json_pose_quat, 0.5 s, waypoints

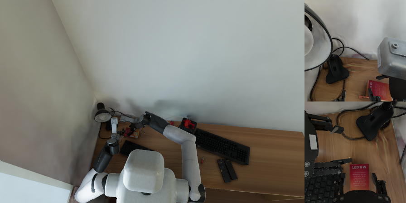R 439 186 87, 1 50 -87, 99 -11 -5, 66. L 410 261 137, 70 10 -71, 14 -99 0, 58. Camera -89 -8 1362, 54 2 -84, 9 -100 3
{"right": {"position": [0.439, 0.186, 0.087], "rotation": [0.191, -0.723, -0.640, -0.176], "gripper": 0.066}, "left": {"position": [0.410, 0.261, 0.137], "rotation": [0.026, -0.922, -0.063, -0.382], "gripper": 0.058}}

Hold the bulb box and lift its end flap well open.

{"right": {"position": [0.437, 0.187, 0.043], "rotation": [0.191, -0.727, -0.635, -0.177]}}
